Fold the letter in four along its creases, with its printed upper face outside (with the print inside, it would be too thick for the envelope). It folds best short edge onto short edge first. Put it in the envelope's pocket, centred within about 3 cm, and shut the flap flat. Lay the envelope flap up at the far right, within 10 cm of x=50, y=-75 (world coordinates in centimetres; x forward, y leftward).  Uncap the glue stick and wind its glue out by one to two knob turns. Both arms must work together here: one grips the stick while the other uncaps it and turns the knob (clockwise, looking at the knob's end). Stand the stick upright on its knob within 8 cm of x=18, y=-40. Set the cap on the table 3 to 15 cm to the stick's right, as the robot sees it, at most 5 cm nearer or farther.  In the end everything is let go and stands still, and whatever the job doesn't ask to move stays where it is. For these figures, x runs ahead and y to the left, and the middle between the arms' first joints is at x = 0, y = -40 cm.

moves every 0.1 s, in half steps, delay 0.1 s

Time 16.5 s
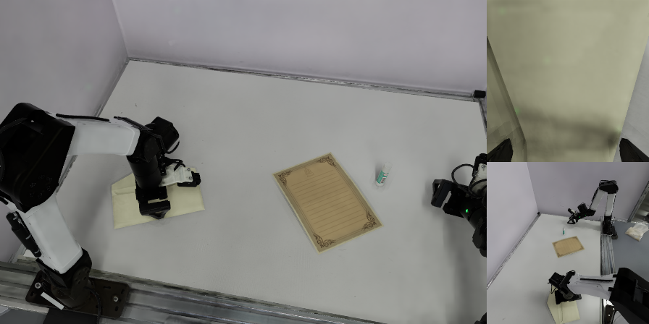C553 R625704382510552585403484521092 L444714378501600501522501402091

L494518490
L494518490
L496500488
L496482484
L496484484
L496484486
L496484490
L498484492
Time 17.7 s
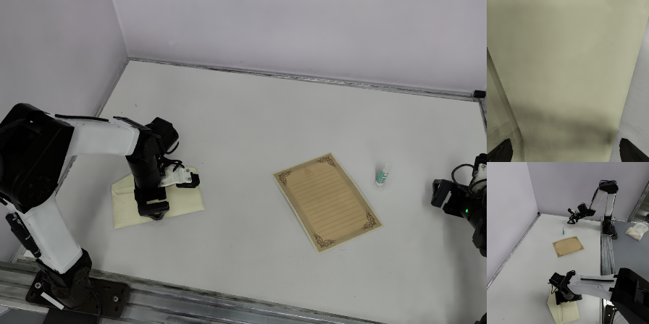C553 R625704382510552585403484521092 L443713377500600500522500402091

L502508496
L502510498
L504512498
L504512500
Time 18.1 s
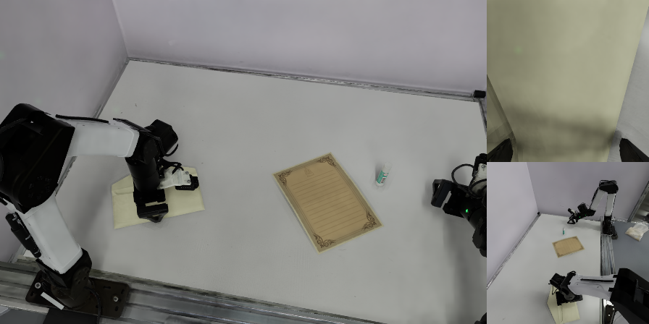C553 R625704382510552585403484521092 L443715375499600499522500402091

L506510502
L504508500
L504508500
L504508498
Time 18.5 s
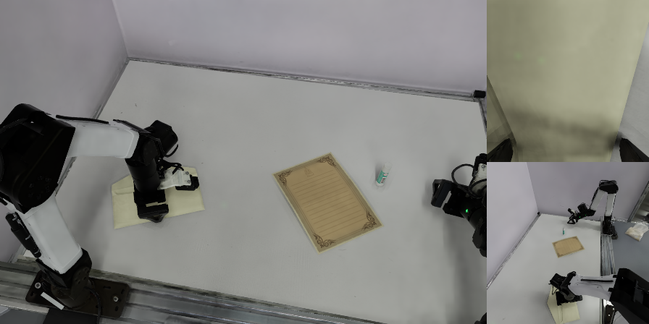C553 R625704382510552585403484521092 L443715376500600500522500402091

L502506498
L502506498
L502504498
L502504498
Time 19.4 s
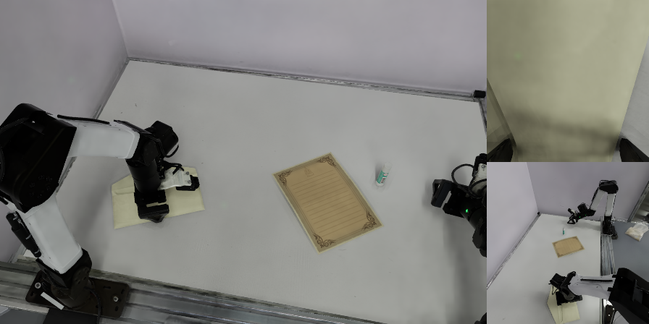C553 R625704382510552585403484521092 L443715376500600501522501403089

L502504496498500500488
L502504496498500500493
L502504496498500500493
L502504496498500500493
L500504496
L500504496
L500478496
L500454496
L502454496
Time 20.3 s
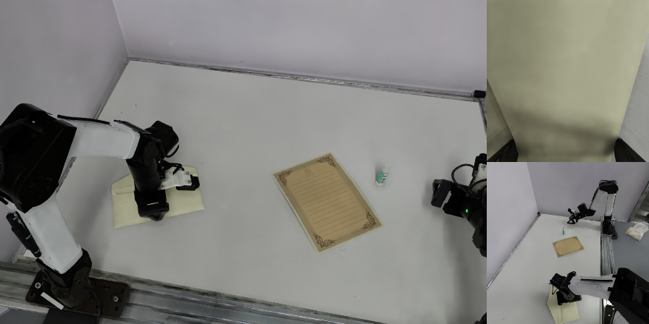C553 R625704382510552585403484521092 L443715376500600501523501403082

L502456500
L528462501502486496490
L552468501504470494490
L572468502504456494490
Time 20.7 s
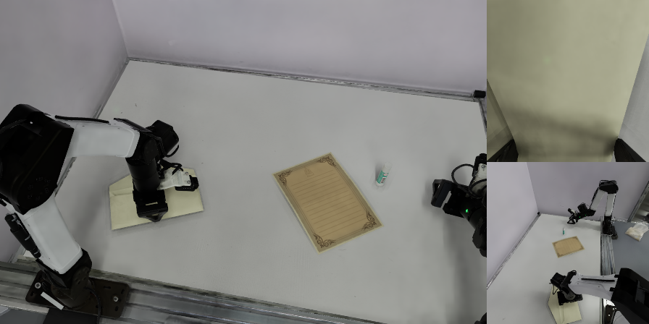C553 R625704382510552585403484521092 L444713374498600499526499403082

L580472502504446494490
L576480500500440496490
L574484496498436496490
L572484494498436496490
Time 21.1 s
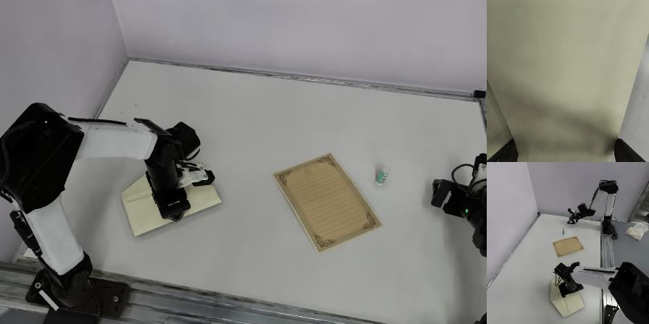C553 R625704382510552585403484521092 L455712373500600500543501410082

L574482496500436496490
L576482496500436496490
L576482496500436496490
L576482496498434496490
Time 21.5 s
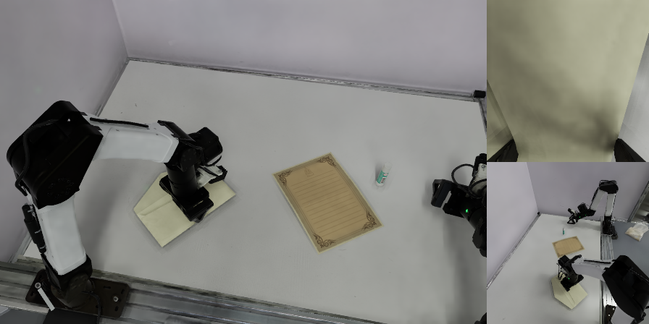C553 R625704382510552585403484521092 L467713371500600501568501427078

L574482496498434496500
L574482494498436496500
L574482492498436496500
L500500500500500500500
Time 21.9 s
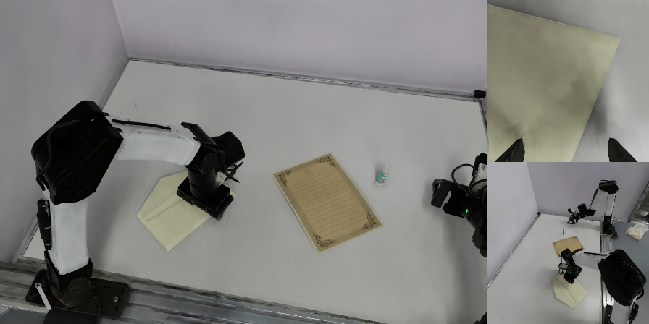C553 R625704382510552585403484521092 L477713370500600501586500448072

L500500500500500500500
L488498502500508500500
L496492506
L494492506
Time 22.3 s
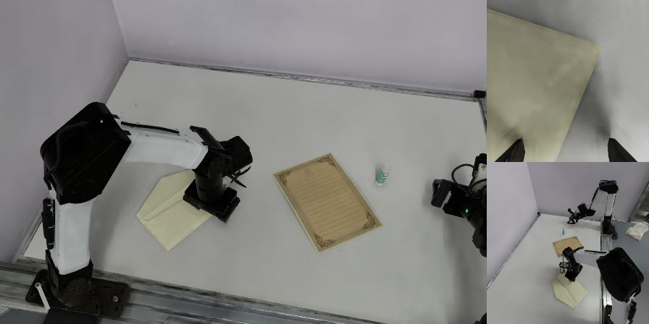C553 R625704382510552585403484521092 L479714369500600501585500448071

L494466504500500500521
L494440504500500500521
L494442506500500500514
L498442508
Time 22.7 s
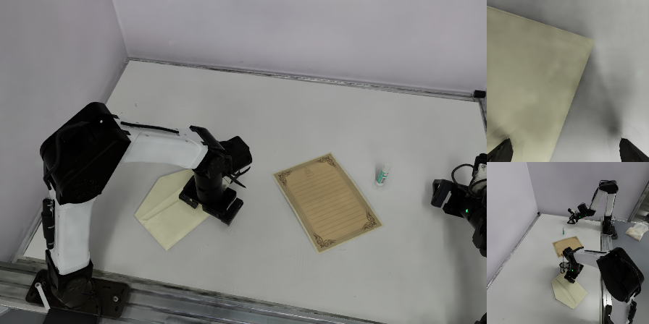C553 R625704382510552585403484521092 L477713368498600498585501448091

L480450517504516494500
L459458521506528494500
L457462523506530494500
L451470521504534494500
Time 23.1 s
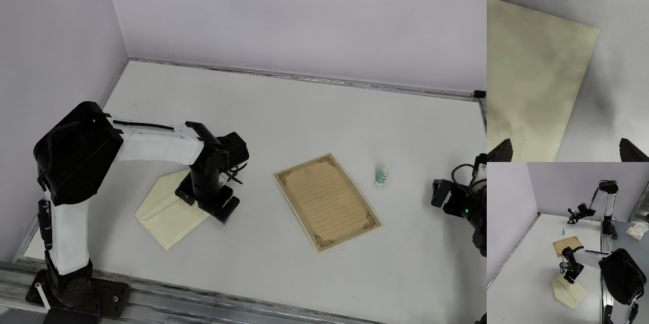C553 R625704382510552585403484521092 L475711368499600498583500444091

L461476519504534494500
L462480517504534494500
L468478517504530494500
L478476517506526492500
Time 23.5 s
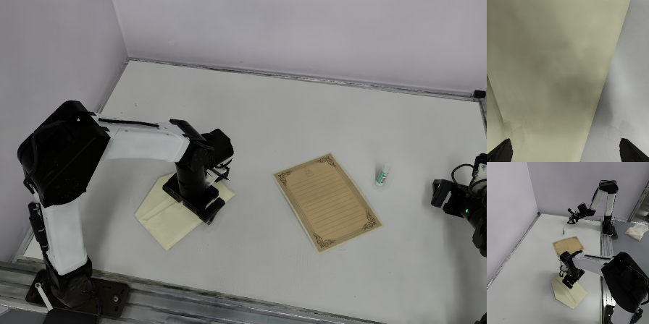C553 R625704382510552585403484521092 L467711369497600497575500434091

L488480518508520492500
L494488516506514492500
L498492516506510492500
L502496516506506494500
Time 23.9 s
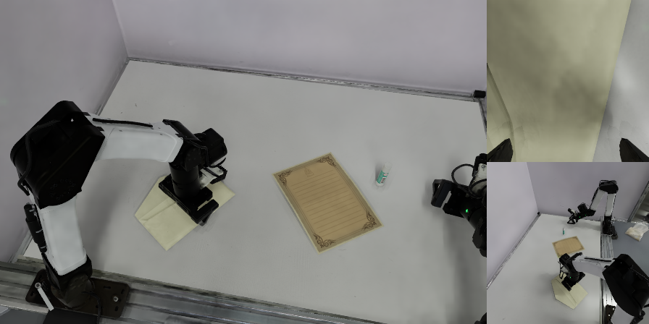C553 R625704382510552585403484521092 L465711369498600497570500428091

L502494514506504494500
L502492514506504494500
L500490512504504496500
L498488512504504496500
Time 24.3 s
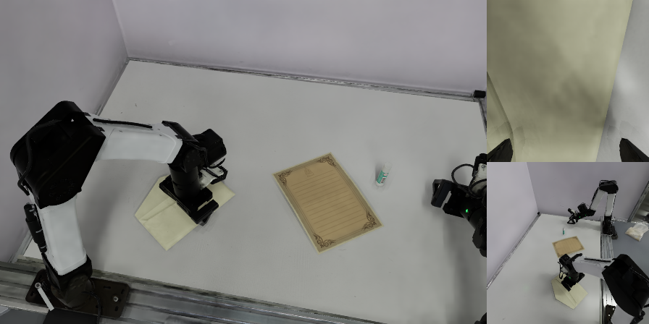C553 R625704382510552585403484521092 L465712370499600499569500428091

L498488512
L498488512
L498488510
L500488508
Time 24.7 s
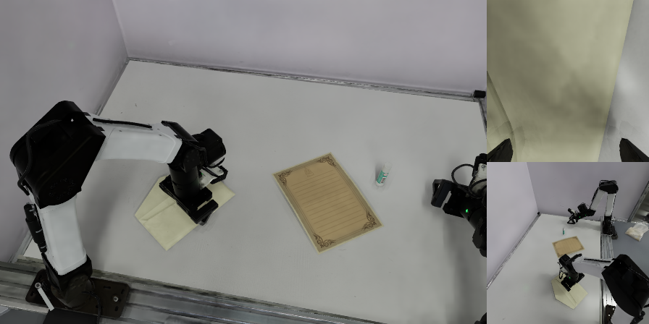C553 R625704382510552585403484521092 L465712370499600499568499427091

L502488506
L502490502
L500494502
hold
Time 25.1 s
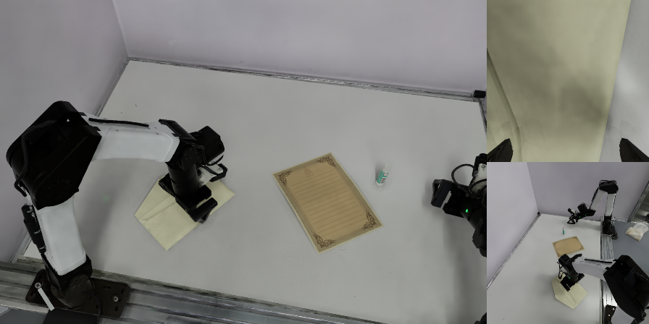C553 R625704382510552585403484521092 L465711371501600500568499426091

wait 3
L496506500
L494510502498498502500
L494514502
L496518500
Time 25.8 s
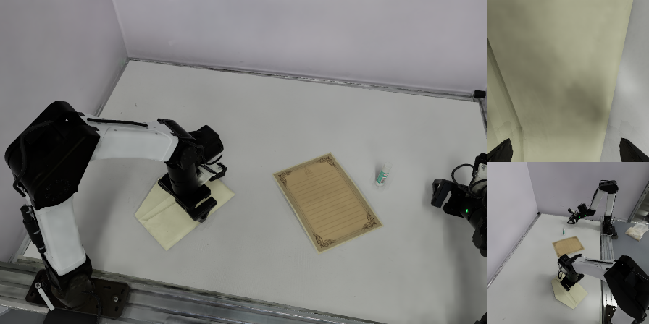C553 R625704382510552585403484521092 L465711372501600500568499427091

L498522498
L498524498
L500526498
L500526500
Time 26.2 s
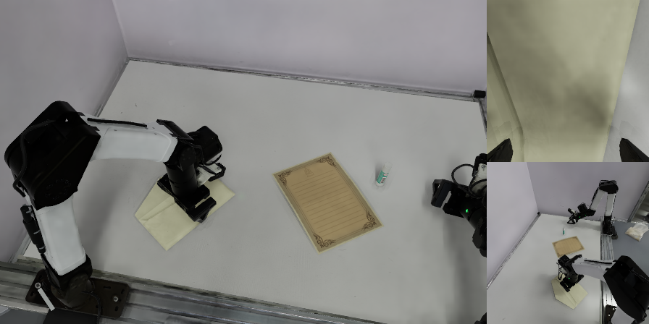C553 R625704382510552585403484521092 L465712372501600501568499427091

L498530498
L498532496
L496530496
L496526496
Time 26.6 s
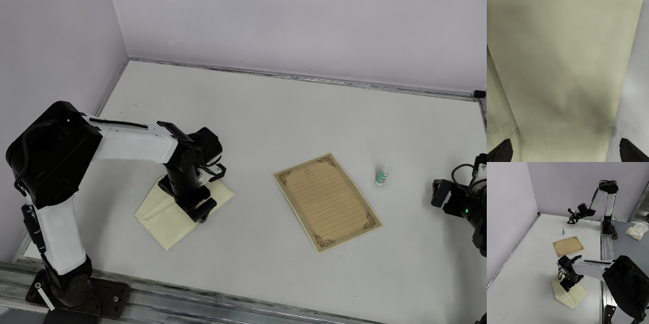C553 R625704382510552585403484521092 L465713372502600501568499427091

L498522498
L498520498
L496520496496500504480
L496520496496500504480
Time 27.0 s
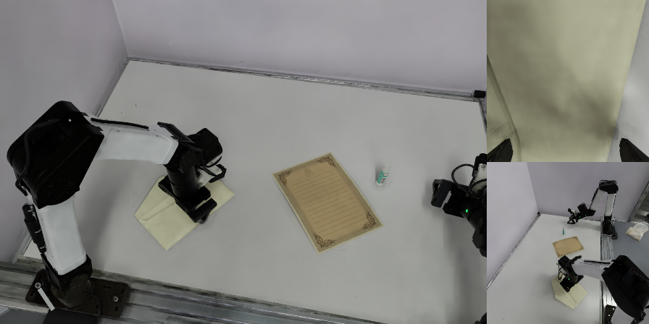C553 R625704382510552585403484521092 L465714372502600501568499427085

L496516496498500504487
L498516496498500504492
L500516492
L500516492
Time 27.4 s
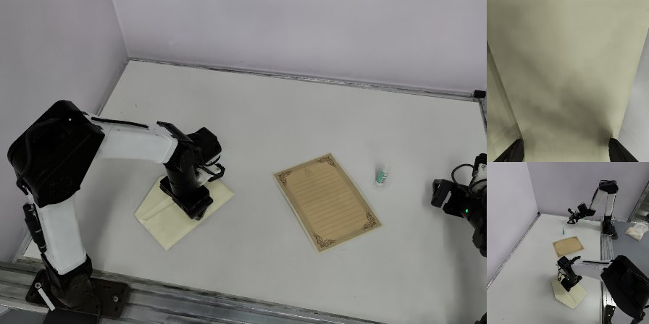C553 R625704382510552585403484521092 L464714373502600501569500427073

L500516492
L500516492
L500516492
L500516492
L500516492
L500516492
L500516492
L500516492
L500516492
L502494490
L504474488
L504474488496500502519
L506476490498500502519
L508476492498500500514
L512476498
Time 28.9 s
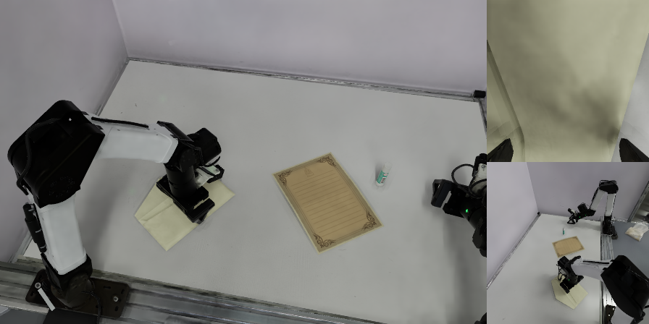C553 R625704382510552585403484521092 L463714372500600500569500427091

L514476500
L516476500
L516478502
L510484500
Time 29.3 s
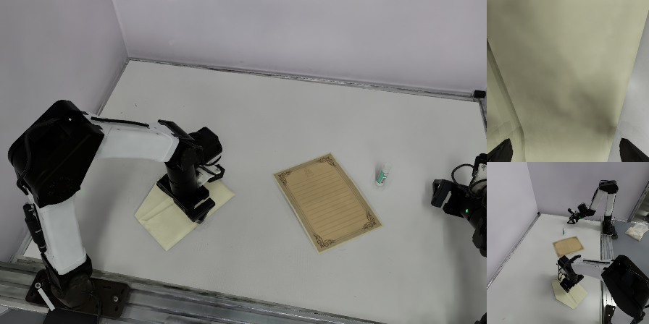C553 R625704382510552585403484521092 L464712372499600500568500427091

L504496500
L502504500
L504510500
L502514500
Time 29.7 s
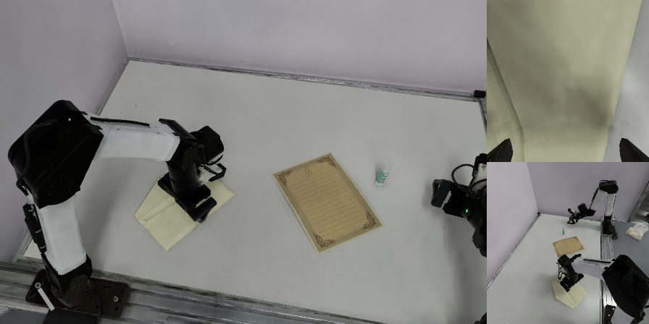C553 R625704382510552585403484521092 L464712372500600500569500427091

L502518500
L500520498
L500524498
L498528496
L496532494
L494534492
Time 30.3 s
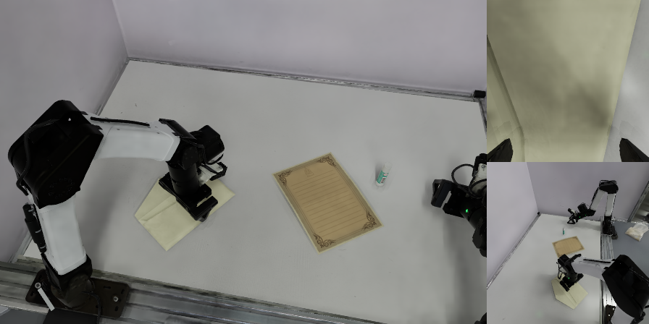C553 R625704382510552585403484521092 L465712373501600501569500427091

L492534490
L492532490
L492530490
L490530490
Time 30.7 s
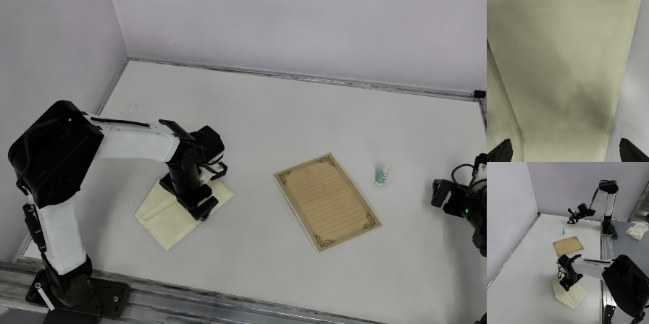C553 R625704382510552585403484521092 L466712373502600502569500427091

L490530488
L490528490
L496516494
L500506500
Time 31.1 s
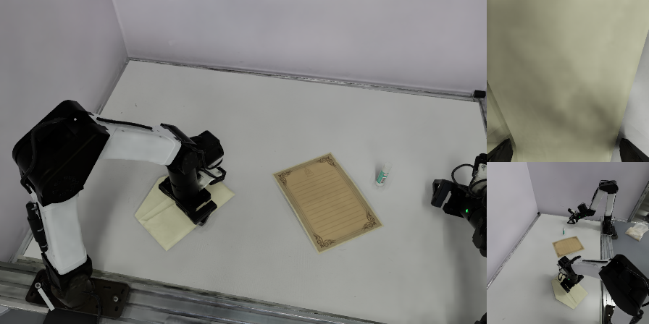C553 R625704382510552585403484521092 L464715371500600500569500427091

L500506500
L500504500
L500504500500500500494
L500504500500500500494
L502504498500500500495
L502504496
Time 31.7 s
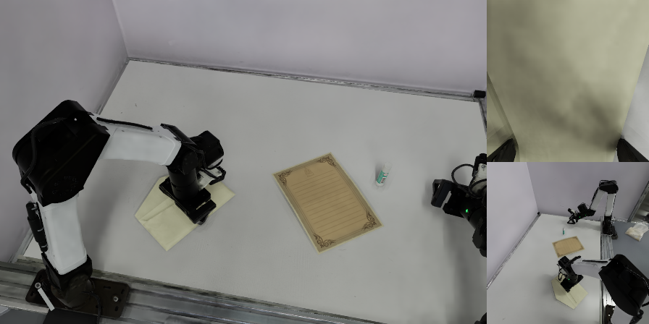C553 R625704382510552585403484521092 L464715372500600500569501427086

L502504498
L502504498
L502504498498500500493
L502504498498500500493
L502504498498500498494
L500504500
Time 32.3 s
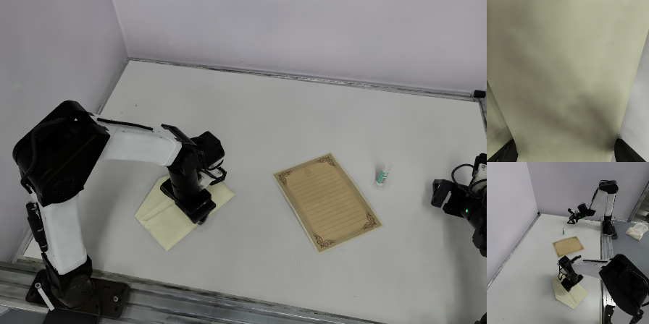C553 R625704382510552585403484521092 L465715371500600501568501427082

L500504500
L500504500
L500504500
L500504500
L500504500
L500504500
L500504500
L500504500
L500504500
L500504500
L500504500
L500504500
L500488500
L498472500
L498472500
L500474500
L526474495500484498500
L550474489498468498500
L572474484498454498500
L584476486500446498500
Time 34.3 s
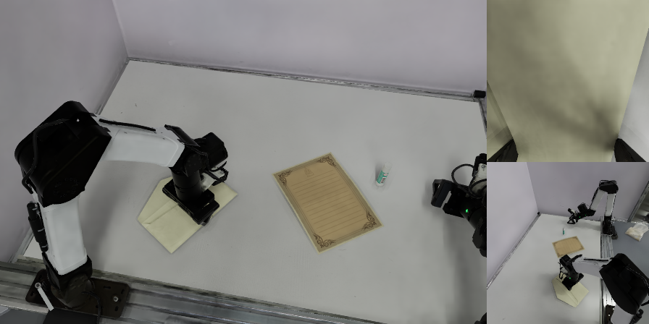C553 R625704382510552585403484521092 L468715370500600500573500431082

L580480486500440500500
L576478488500436500500
L576478488500436500500
L576480486500436500500
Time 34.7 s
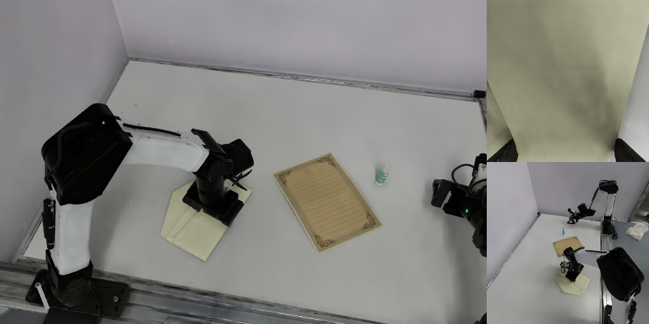C553 R625704382510552585403484521092 L481715367502600500587498451082

L576480486498436502500
L576480484498436502500
L570484486498434502500
L562486486498436502500
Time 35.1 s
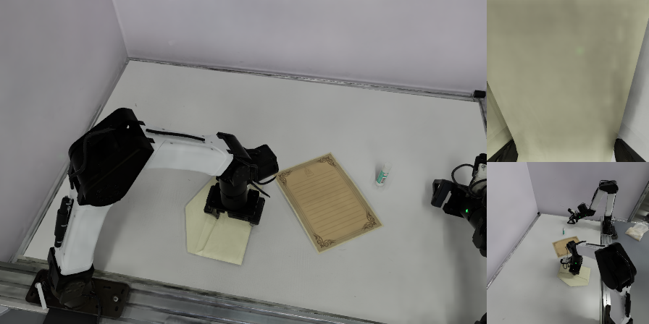C553 R625704382510552585403484521092 L493715365502600501597498476082

L546492487498452502500
L532500491498468502500
L518502492498480502500
L512504494498486500500
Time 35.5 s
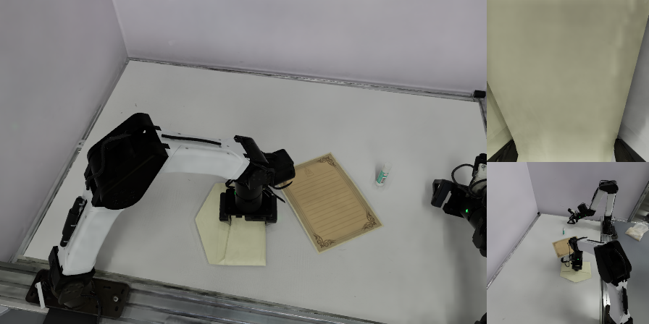C553 R625704382510552585403484521092 L500715364501600501600499495082

L510504496498490500500
L510502496498492500500
L510502496498492500500
L510502496498492500500
L510502496498492500510
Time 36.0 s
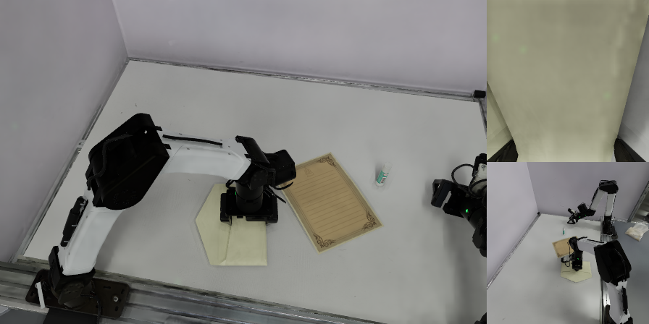C553 R625704382510552585403484521092 L500715364501600501600499497082

L510502496498492500510
L508502496498494500508
L502504496
L502504494
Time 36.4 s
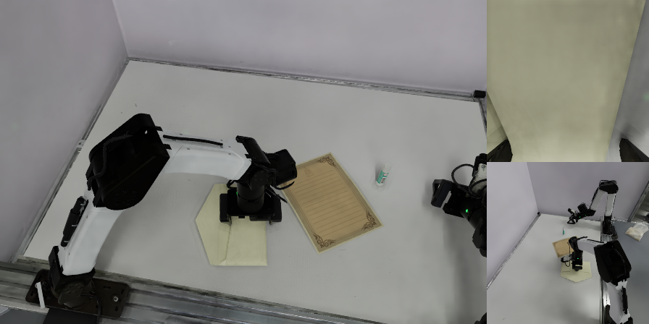C553 R625704382510552585403484521092 L501715364502600502600498499091

L502504494
L500504494
L500504494
L500484494
L500464494
L500456494
L504450496
L504454500
L502458504
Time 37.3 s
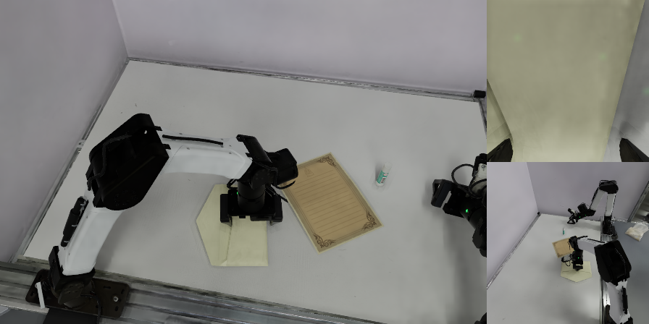C553 R625704382510552585403484521092 L501714363502600499600498500091

L500462506
L502464506
L502464506
L504464508
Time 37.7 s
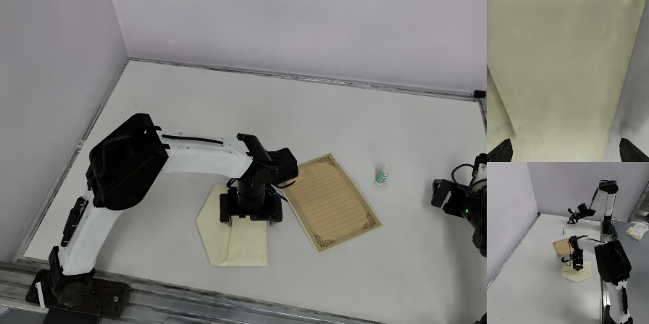C553 R625704382510552585403484521092 L501713362501600498600499500091

L504468508
L502474506
L498482502
L498484502
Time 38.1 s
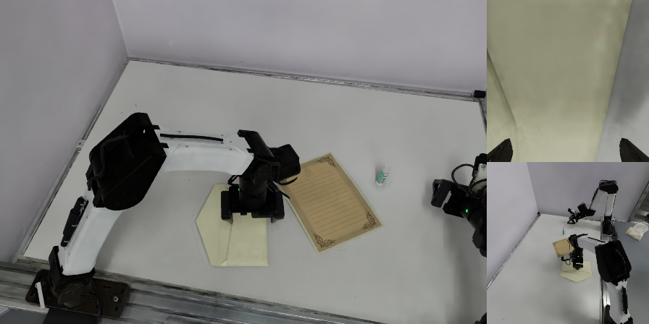C553 R625704382510552585403484521092 L501711362501600498600499500091

L502486504
L502492504
L502498504
hold
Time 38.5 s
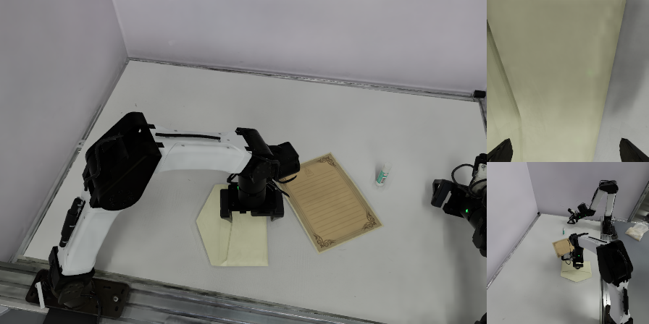C553 R625704382510552585403484521092 L501708362501600499600499500091

L502504502
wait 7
R489482520496496500500 L512498500506506498491
R477462539492492500500 L522492501512510496491
R468444559490490502500 L530488499518516494494
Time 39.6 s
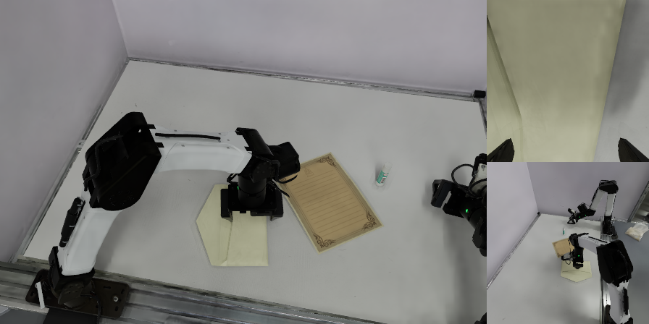C553 R624704382510553584403484521092 L501708363501600501600499499086

R460432567488486500495 L538484501522520493490
R454444559482488502495 L540482503524522493491
R455464547474488501500 L542480507524522493494
R447472543472488501500 L544478509526522491490
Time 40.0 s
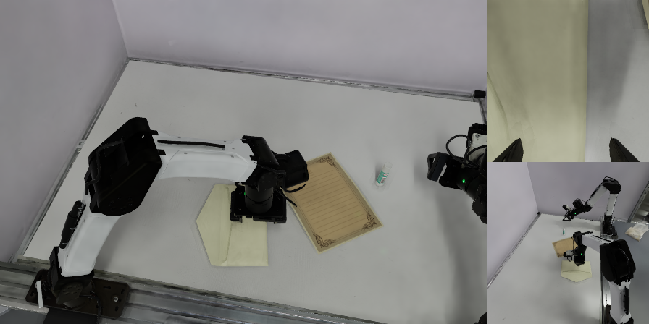C553 R619692395504553584402485514088 L506707361503600509600498492074

R445474541472488499500 L544478507526522491490
R443480540472488499500 L542480505526522491493
R439492538470486499494 L544478503526524491490
R435498536468486497494 L548476505528524491491
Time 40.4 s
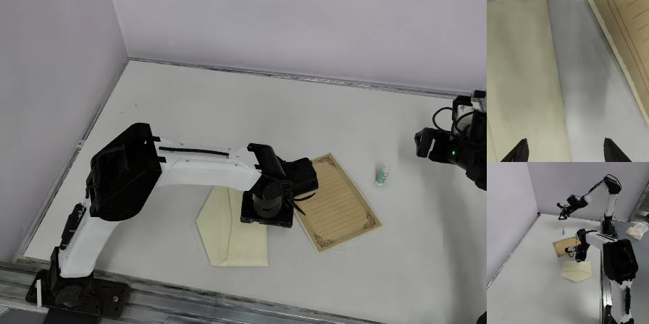C553 R609683405497560580401486506087 L512705360508598520598496481061

R433500534468486497500 L548476505528522489494
R425502530470486495500 L550476503530522489490
R423504526470486493500 L550478501530522489490
R423508522470486493500 L548478499530522489494
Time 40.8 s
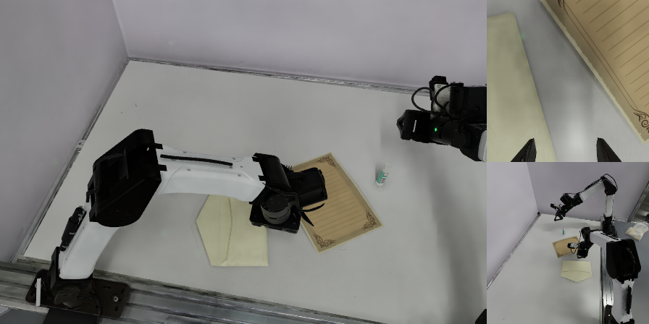C553 R598680413491567573401487499083 L518703358514595529596495471046

R421512520470486493494 L548480497530520489491
R420518516472486491494 L548482497530520489491
R418522510472486491500 L546484497530518489493
R416528504472484489500 L544488493530518491490
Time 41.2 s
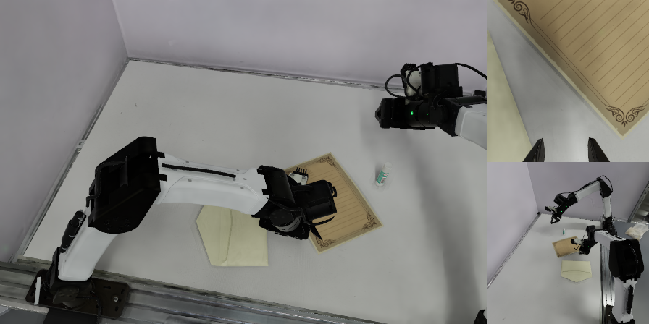C553 R586679419487573567401489493078 L524701356521590537593493463037

R416532500472484489500 L542490491530518491490
R418534498472484489500 L540496489530518493494
R418540490474484487494 L538500487532516493490
R418546484474484487494 L536506485532516493490
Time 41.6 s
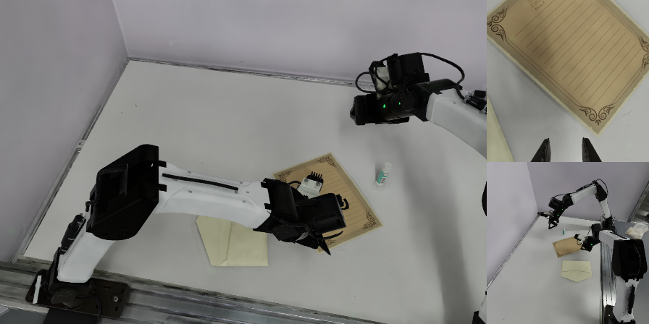C553 R572682422483579558402491485077 L531697353530584546589492455026

R421550478476486487500 L532514485532514493493
R423552476476486487500 L529520481532514495491
R427554474478486485500 L529524481532512495491
R429556472478486485500 L529524479532512495494
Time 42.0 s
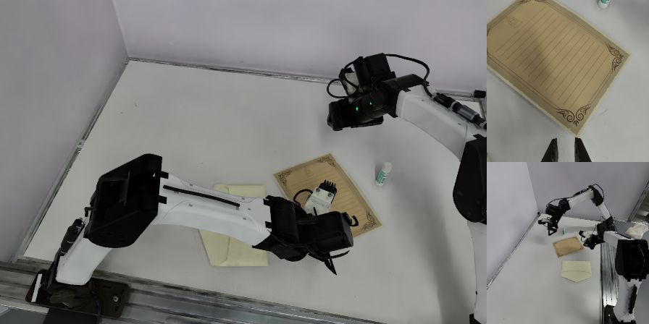C553 R558688421482585550403493476073 L537694348540575553585492448012

R433560466480486485495 L529530475534512495490
R435562464480486485495 L525532473534510495490
R443560462482488486500 L523532475532508495500
R461544473486492488500 L514530484526506497500
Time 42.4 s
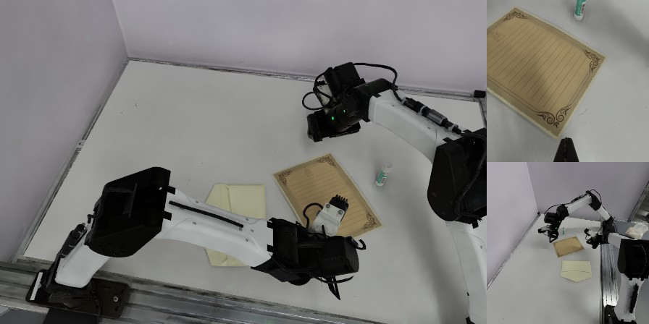C553 R545697417482590541405496468069 L543694341548565559580494441000

R471538473488492490500 L506528498520502501500
R479532475490494490500 L498528512514500504500
R481530477492494492500 L494530516512498506500
R481530479492494492500 L492534512510500506500
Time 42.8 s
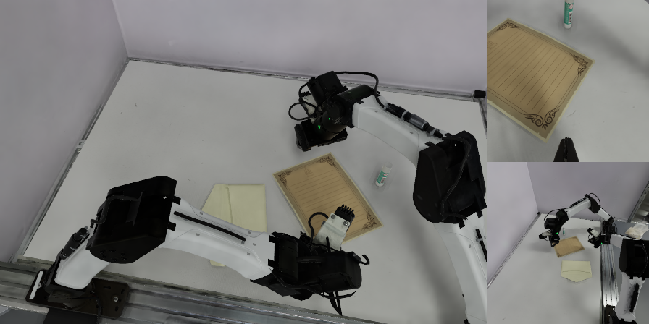C553 R540702415483591537406497465069 L545693340551560562579495440000

R481530479492494492500 L492534512508500508500
R486524484494496492500 L490534510506500508500
R490520486494498492500 L492524508504500506500
R492516486494498492500 L496508506
